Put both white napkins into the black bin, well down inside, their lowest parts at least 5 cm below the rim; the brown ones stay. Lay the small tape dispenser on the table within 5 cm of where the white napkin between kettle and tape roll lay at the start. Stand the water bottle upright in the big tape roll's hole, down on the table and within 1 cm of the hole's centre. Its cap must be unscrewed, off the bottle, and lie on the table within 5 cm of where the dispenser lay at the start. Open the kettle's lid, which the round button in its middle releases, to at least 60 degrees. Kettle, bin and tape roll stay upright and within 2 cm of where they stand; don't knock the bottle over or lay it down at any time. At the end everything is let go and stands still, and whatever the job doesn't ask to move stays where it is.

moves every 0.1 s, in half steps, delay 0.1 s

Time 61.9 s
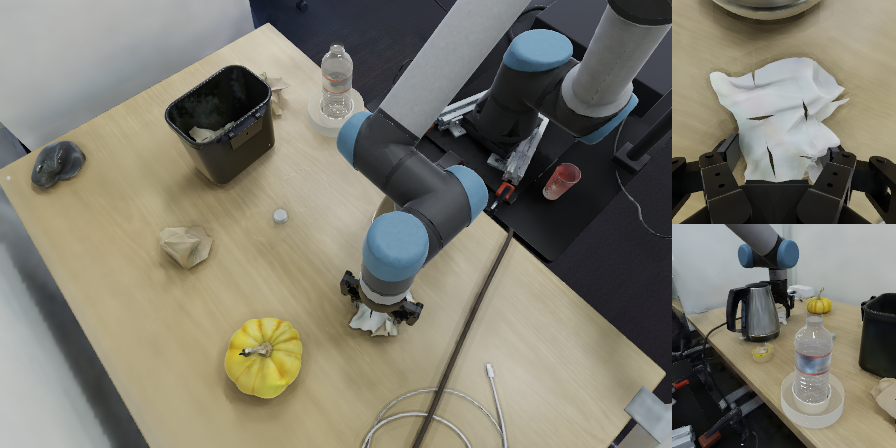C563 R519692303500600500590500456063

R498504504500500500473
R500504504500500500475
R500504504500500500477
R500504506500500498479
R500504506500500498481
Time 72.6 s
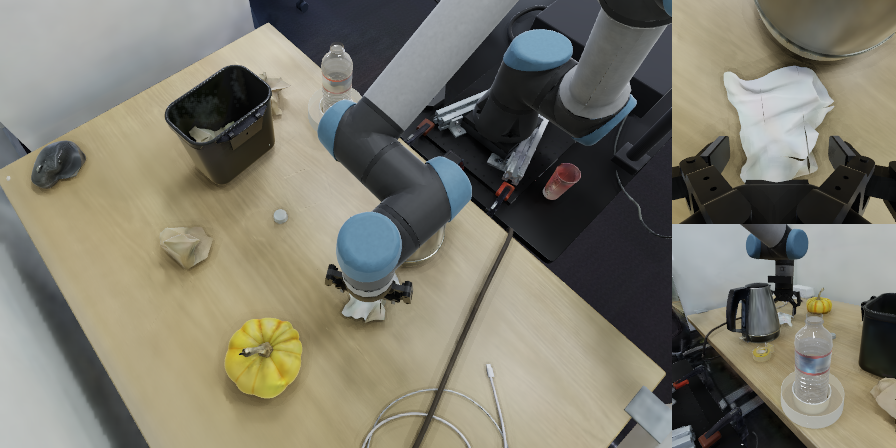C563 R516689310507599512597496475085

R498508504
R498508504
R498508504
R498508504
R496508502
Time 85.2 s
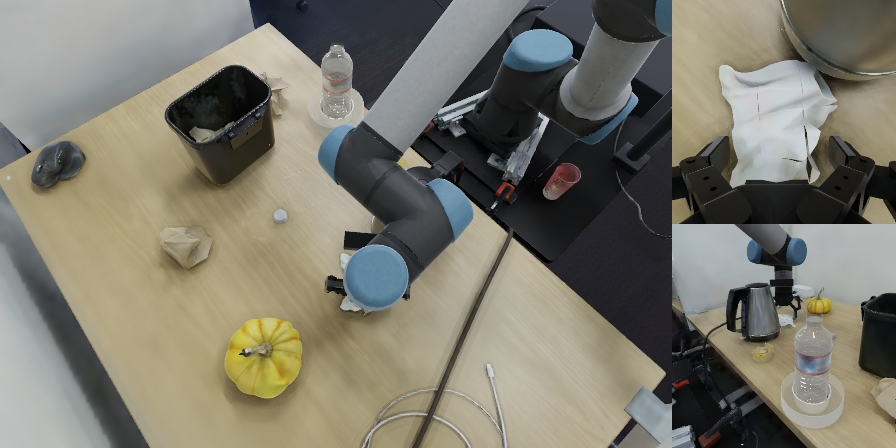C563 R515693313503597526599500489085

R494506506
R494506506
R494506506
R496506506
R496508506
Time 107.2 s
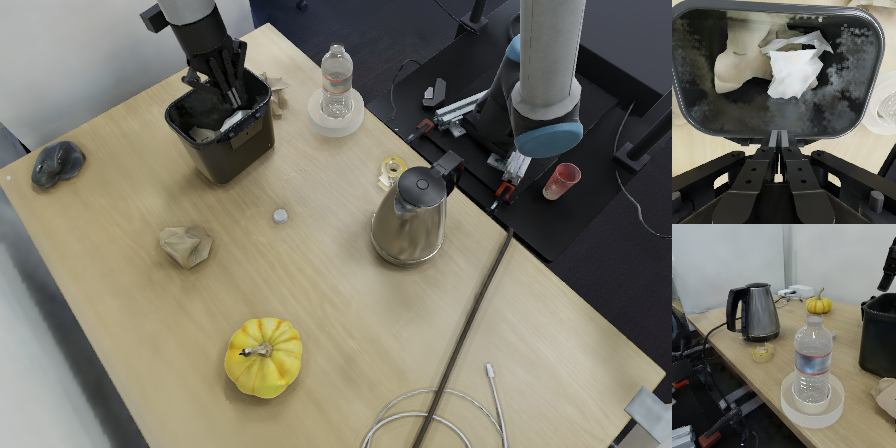C563 R456646386518597486566499575001

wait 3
R516498484500496500499
R561492437504484498499
R628482376508466496499
R709472318514448496499
R687474343512454496499
R745472328516442498499
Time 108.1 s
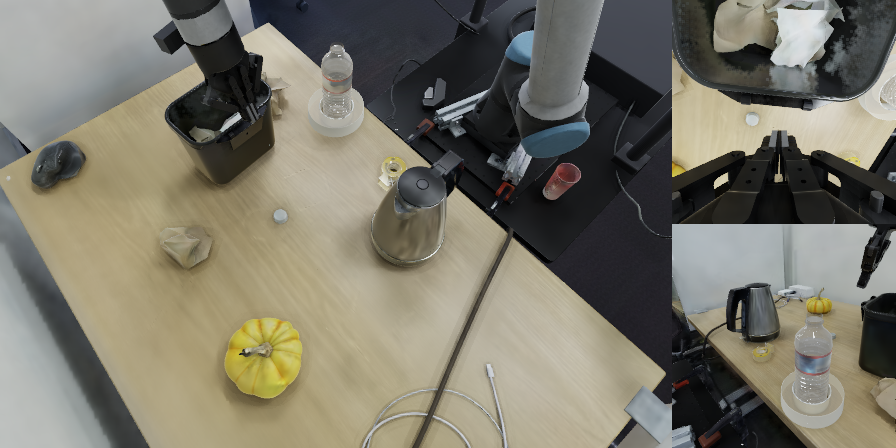C563 R472644370521597492554495584001

R690478377512454498499
R744480372514444498499
R690484409512456500499
R736486410514446500499
R759488423516442500499
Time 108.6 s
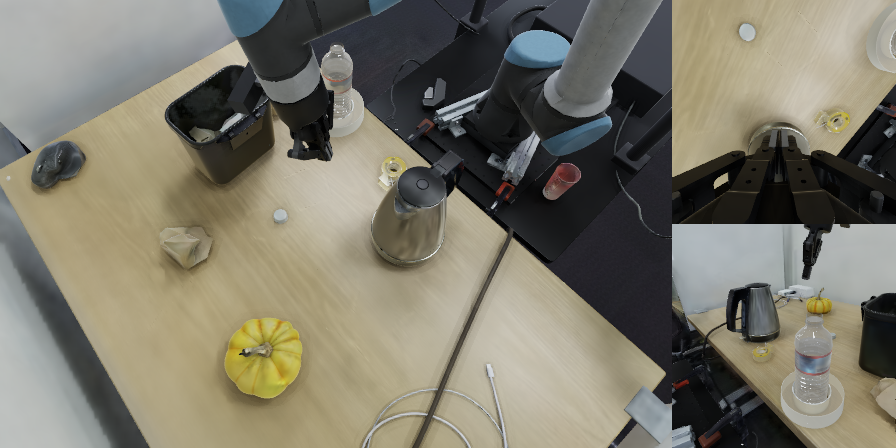C563 R503642351523597504531489594001

R713492444512452500499
R705494460512454500499
R662496477510462502499
R614498486508474502499
R574498493504482502499
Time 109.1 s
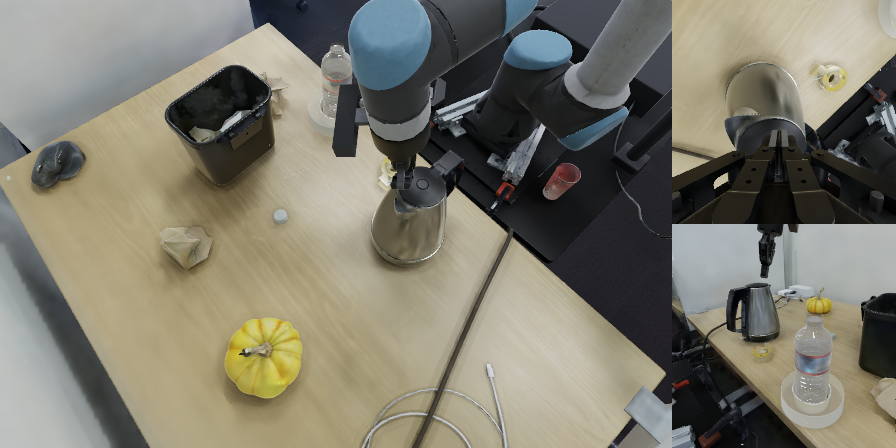C563 R533641344520597515508483598001

R542498497502490500499
R524496500
R514496500
R510496502
R506496500
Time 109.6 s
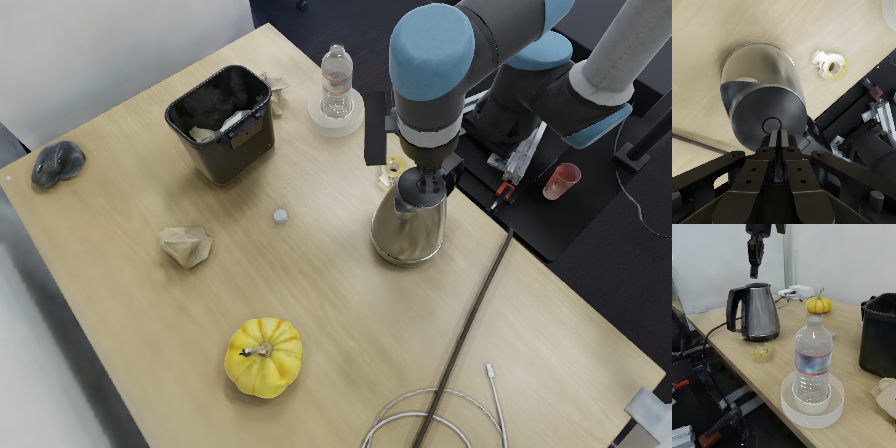C563 R538641343520597517505482598001

R504498500
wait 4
R498502500
R498504500
R498506500
R496508500
R496510500
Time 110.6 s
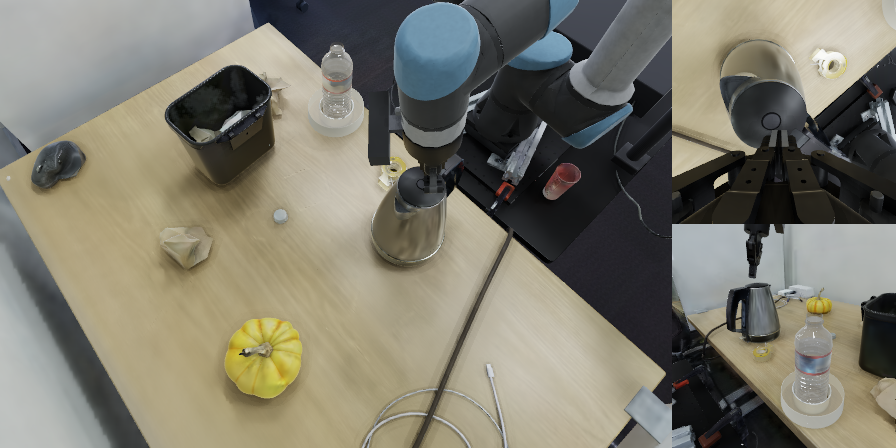C563 R538641343520597517504482598001

R496510500
R496510500
R498508502
R498508502
R498508502
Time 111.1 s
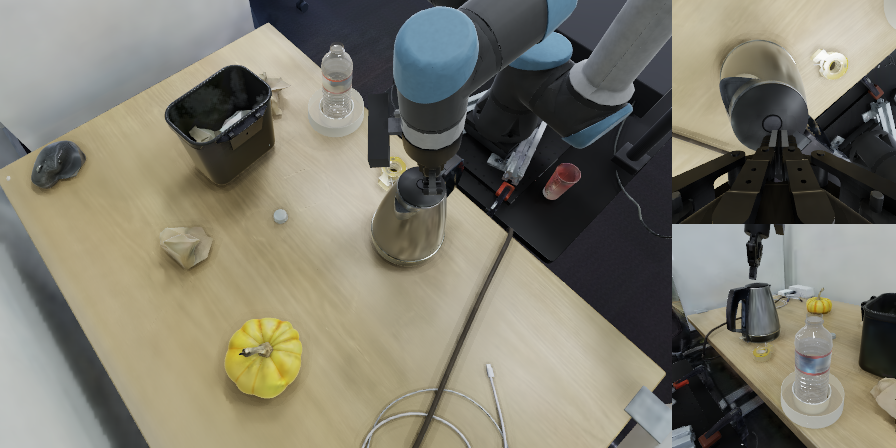C563 R538642343520597517504482598001

R496510502
R496510500
R496510500
R496510500
R496510500
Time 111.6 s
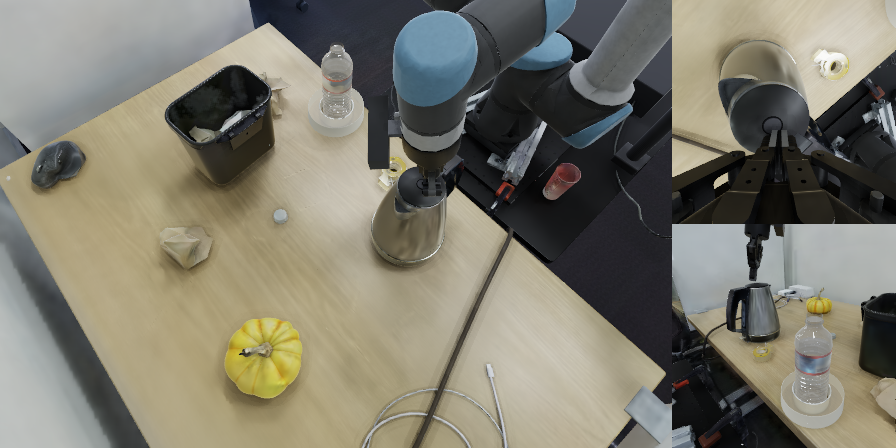C563 R538643343520597517504482598001

R498508500
R498508502
R498508502
R498510502
R496510500
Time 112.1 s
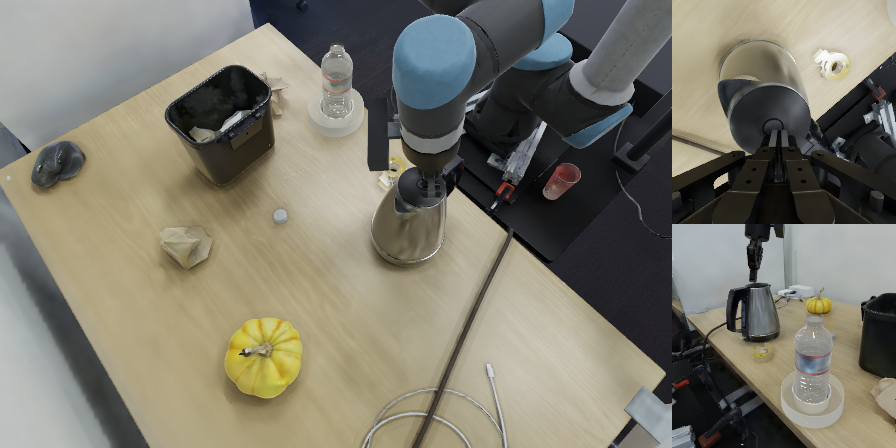C563 R538644343520597517504482598001

R496510500
R496510500
R500500500
hold
R500498500
R500496500
hold
R500500500
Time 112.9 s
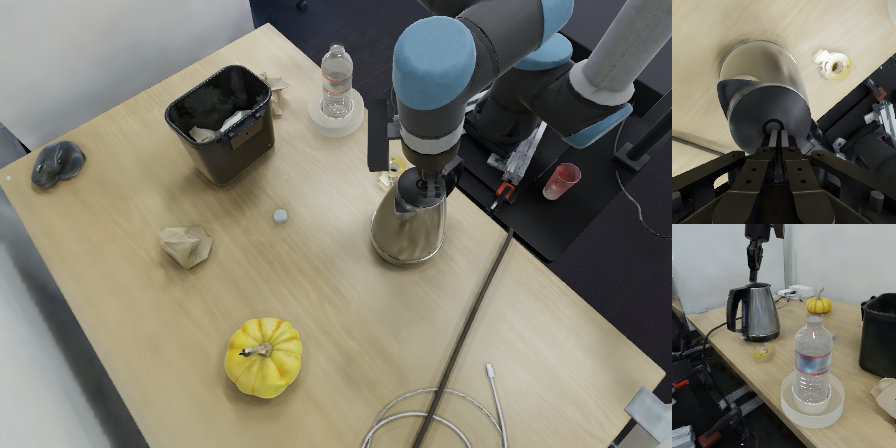C563 R538644343520597517504482598001

R500504500
R500504500
R500504500
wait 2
R492458492
R484412486
R465374471
R451350455
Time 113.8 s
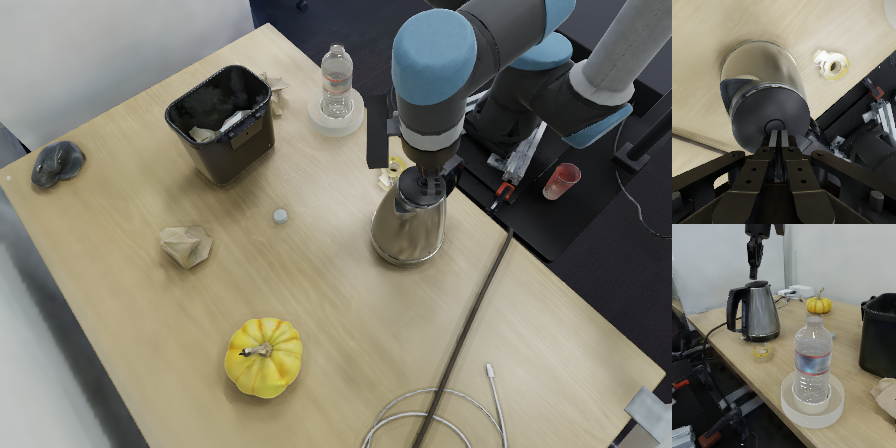C563 R538640343520597517504482598001

R443350447500500500540
R439356443500500500540
R445374449500500500540
R453390457500500500540
R467422471500500500540
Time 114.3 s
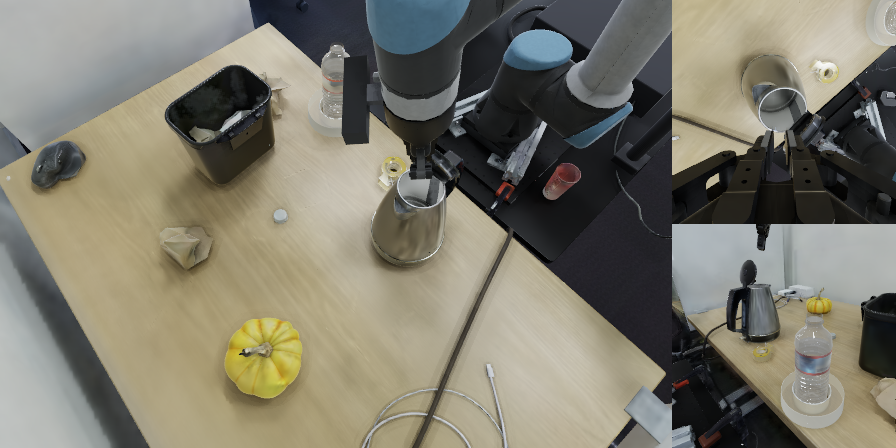C563 R529617335520597517504482598028

R480450480500500500540
R490472488500500500540
R496486492500500500540
R498494496500500500536
R500500498500500500522
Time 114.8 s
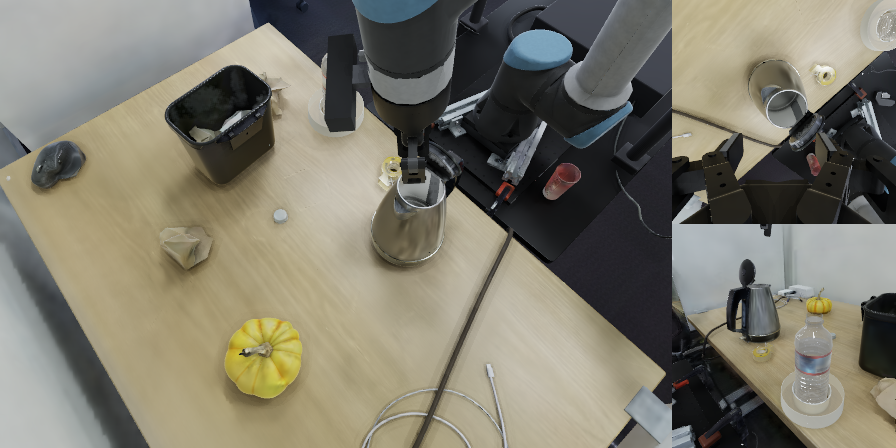C563 R526611333519597517504482598078

R502504500500500500507
R502506502
R502506502
R502504502
hold
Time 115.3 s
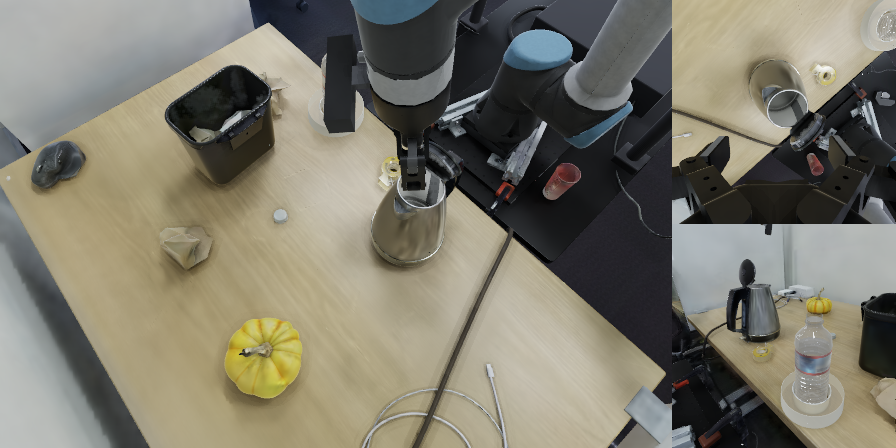C563 R526611332520597517504481598085

hold
hold
hold
hold
hold
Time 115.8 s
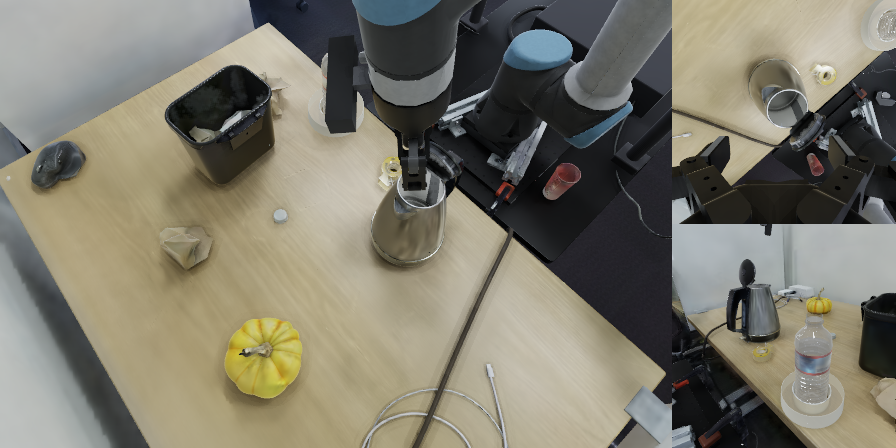C563 R526611333519597517504482598085

hold
hold
hold
hold
hold
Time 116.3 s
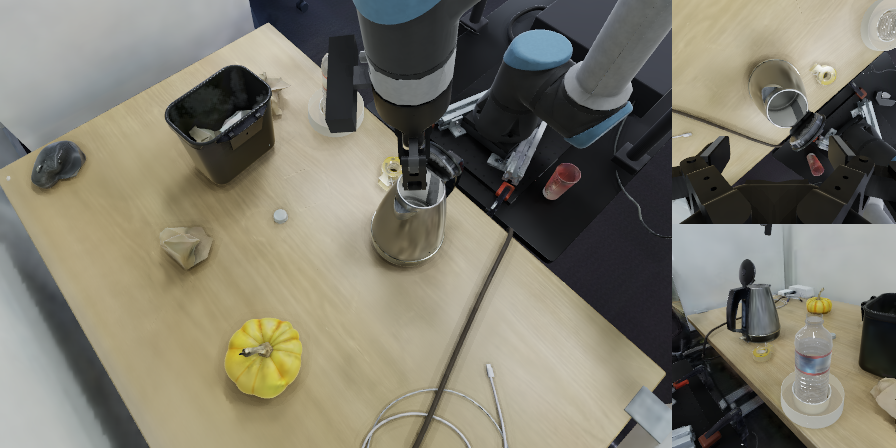C563 R526611333519597517504482598085

hold
hold
hold
hold
hold
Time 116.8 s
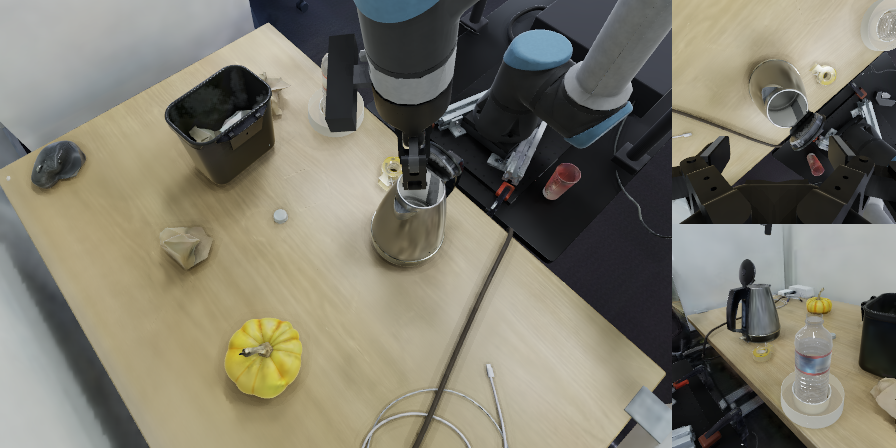C563 R526611333519597517504482598085

done
